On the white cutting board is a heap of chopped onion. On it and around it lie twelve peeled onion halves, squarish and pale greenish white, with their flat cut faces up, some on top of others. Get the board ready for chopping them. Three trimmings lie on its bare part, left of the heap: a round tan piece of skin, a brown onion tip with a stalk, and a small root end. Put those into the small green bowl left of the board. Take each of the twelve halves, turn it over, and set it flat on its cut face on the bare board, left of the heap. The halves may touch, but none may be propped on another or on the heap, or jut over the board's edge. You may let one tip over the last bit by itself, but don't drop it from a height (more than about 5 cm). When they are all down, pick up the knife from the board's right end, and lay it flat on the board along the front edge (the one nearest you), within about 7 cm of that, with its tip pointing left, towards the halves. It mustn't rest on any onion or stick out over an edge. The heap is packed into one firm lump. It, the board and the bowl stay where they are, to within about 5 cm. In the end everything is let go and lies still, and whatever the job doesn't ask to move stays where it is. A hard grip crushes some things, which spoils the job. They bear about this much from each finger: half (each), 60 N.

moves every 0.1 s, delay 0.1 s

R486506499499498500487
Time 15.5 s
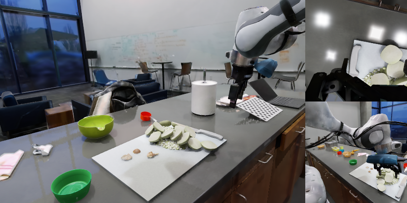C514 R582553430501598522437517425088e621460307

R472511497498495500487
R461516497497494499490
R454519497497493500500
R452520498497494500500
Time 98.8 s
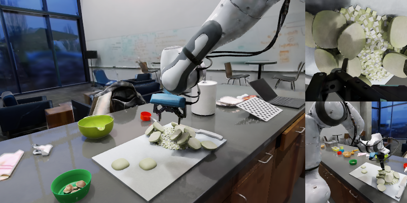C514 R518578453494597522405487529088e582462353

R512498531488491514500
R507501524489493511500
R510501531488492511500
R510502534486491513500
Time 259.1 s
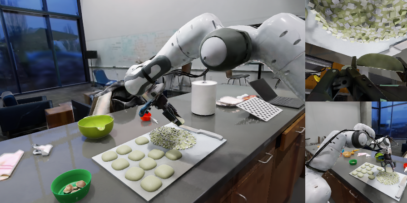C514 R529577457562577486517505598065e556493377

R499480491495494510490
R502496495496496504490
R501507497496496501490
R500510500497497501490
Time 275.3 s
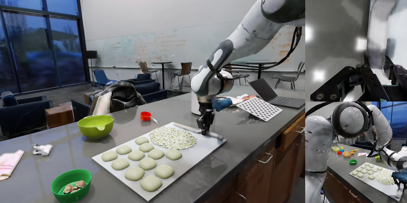C514 R564602468500600500428500430029e595471374

R500499500500500500471
R500499500500500500471
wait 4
R500484500
R500468500
R500453499
R500442498
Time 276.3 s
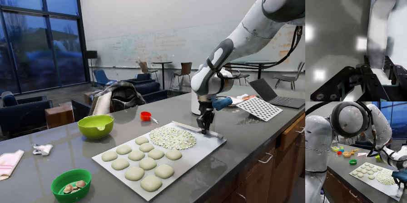C514 R564598469501600501428501430029e595470372

R499453497
R497468495
R496485494498500502490
R495495494497500503490
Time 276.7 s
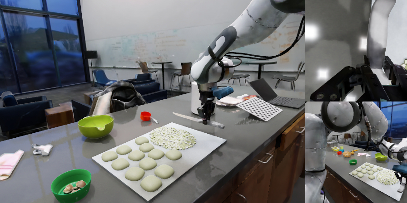C514 R565587470503600503428504430029e596466367

R495498494497500503490
R495498495497500503490
R496497496498499502490
R498497498
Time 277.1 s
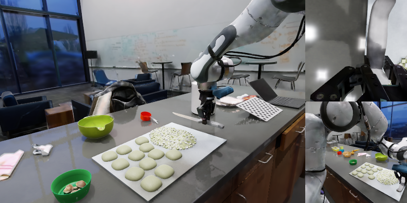C514 R564587468501600501427501431029e596466367

R500497500
R501496501
R502497502
R501497501
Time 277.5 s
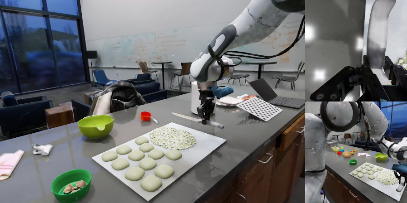C514 R564586468500600500428500430029e596466367

hold
hold
hold
hold
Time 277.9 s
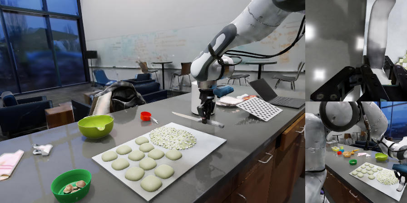C514 R564586468500600500429500430029e596466366

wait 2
R499499494500492500490
R498498489500484500490
R497497483500478500490
R498496478500476500490
R498496476500474500490
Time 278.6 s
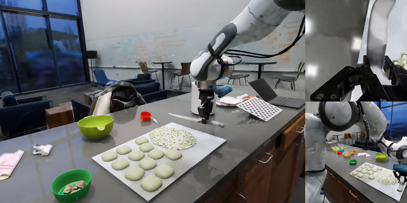C514 R562585466500600500443500418029e596465365

R499496475500474500490
R499497475500473500490
R499497475501473500490
R500498475501473500490
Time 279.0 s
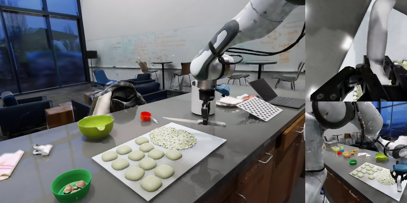C514 R561584460500600499467499406029e596463361

R499499475501474500490
R499500476502474500490
R499501477502474501490
R499502479503473501490
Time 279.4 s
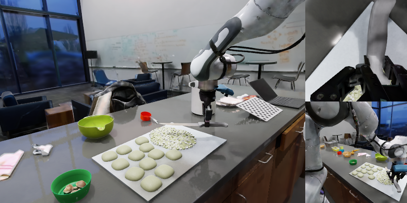C514 R560584453501600497494497400029e596461356

R499503480503473501490
R499504481503473501490
R498505481503474501490
R498507482503474501490
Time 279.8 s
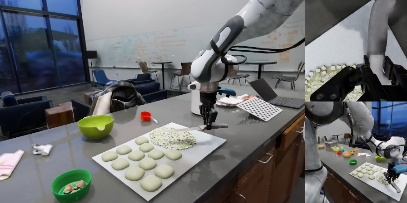C514 R560585447501600497522497402029e595460352

R498509483503474501490
R498511485503473501490
R498513487503473502490
R499516491503474502490
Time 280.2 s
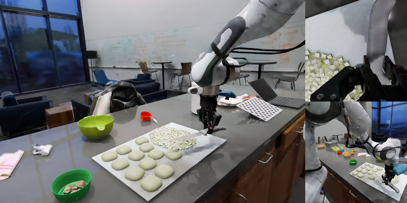C514 R559589442501600497548497412029e595459350

R499518494503476502490
R499520497503482501490
R499521500503489501490
R499521503503493501490
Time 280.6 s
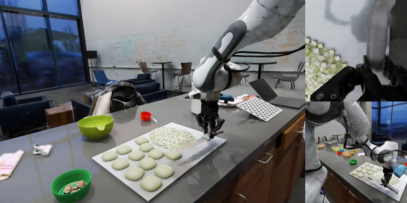C514 R559593439500600497564498423029e595459351

R499519505503495500490
R499517506503497500490
R500516507503498500490
R500515507503498500490
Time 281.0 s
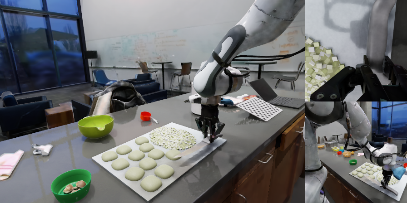C514 R559597438500600497566498425029e595460353

R500514506503498500490
R501513506503499500490
R501512506503499499490
R502510506503499499490
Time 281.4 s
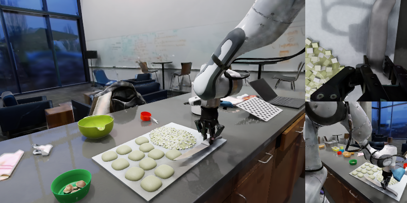C514 R558599438499600497566498425029e595461355

R501508506503499499490
R501507507503500500490
R501506507503500500490
R501506507503500500519
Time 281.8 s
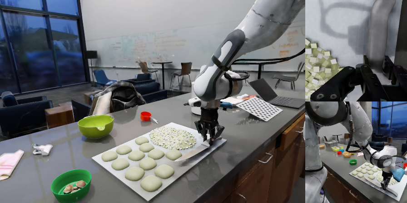C514 R558600438500600497567498426029e595461355

R501506506503500499519
R501506505502500499519
R501505502501501499512
R500503500
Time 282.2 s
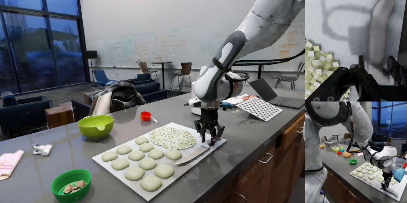C514 R559601440500600499567500426048e595461356

hold
hold
hold
hold
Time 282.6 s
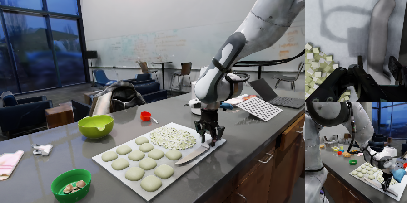C514 R559602440500600499567499425048e595461357

hold
hold
hold
hold
hold
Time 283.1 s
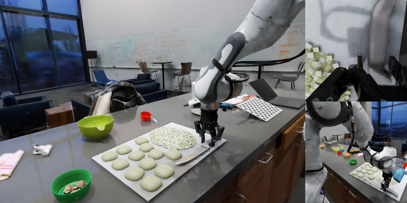C514 R559602440500600499567499425048e595461356

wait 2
R503478503
R506456505
R515438513
R522427519
R529424524
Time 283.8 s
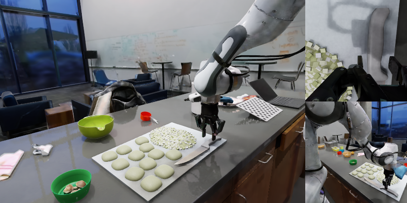C514 R562589444502600501566499424048e595459351

R531428526499498502500
R521451517498498503500
R510473508497498504500
R500491500497497504500
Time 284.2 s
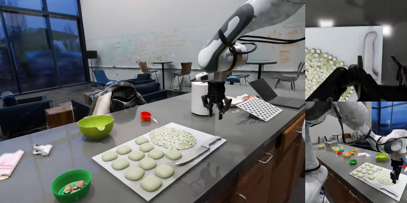C514 R571572451503600503565500424048e596457344

R496499497497497503500
R495500496497497503500
R495500496497497503500
R496500498497498503500
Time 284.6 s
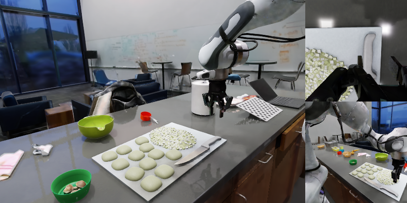C514 R570572450502600501566500425048e597457344

R497499500
R499499502
R499499503
R499500502
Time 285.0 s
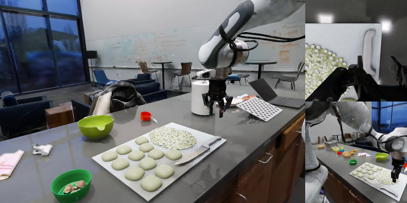C514 R570571450500600500567500426048e597457344

R499501501
R500502501
hold
hold
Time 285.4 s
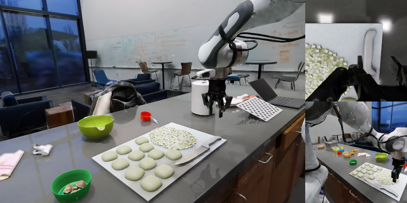C514 R569571450500600499567500426048e597457344

hold
hold
hold
hold
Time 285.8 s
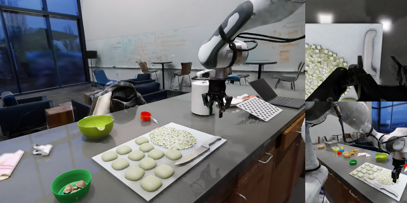C514 R569572451500600499567500426048e597457345

hold
hold
hold
hold
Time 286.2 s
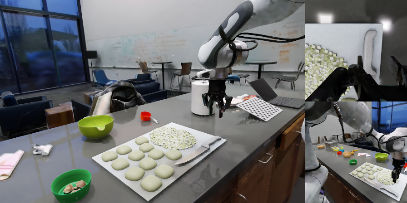C514 R569572451500600499567500426048e597457345

hold
hold
hold
hold
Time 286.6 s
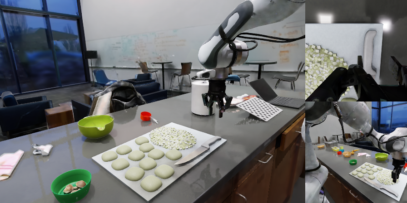C514 R569572451500600499567500426048e597457345

done
